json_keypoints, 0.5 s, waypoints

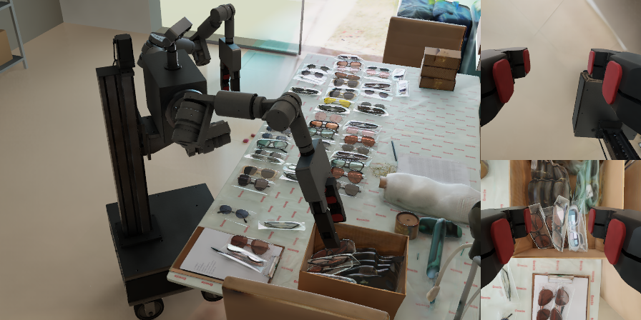R 358 -842 220, 29 -23 -93, -61 -79 0, 106. L 460 435 44, 0 0 -100, 2 -100 0, 106. Base. Head -40 40. Camera -344 -1895 1324, 29 77 -56, 94 -35 0
{"right": {"points": [322.8, -814.0, 331.4, 396.6, -792.3, 219.8, 319.1, -891.6, 220.4]}, "left": {"points": [460.1, 434.7, 163.9, 461.2, 371.9, 43.9, 458.8, 497.8, 44.0]}, "base": [0.0, 0.0, 0.000], "head": [-0.698, 0.698]}

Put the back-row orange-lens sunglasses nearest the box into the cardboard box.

{"right": {"points": [313.8, -807.2, 348.2, 387.2, -785.6, 236.3, 309.6, -884.9, 237.2]}, "left": {"points": [460.2, 434.6, 163.9, 461.1, 371.8, 43.9, 458.9, 497.7, 44.0]}, "head": [-0.696, 0.697]}
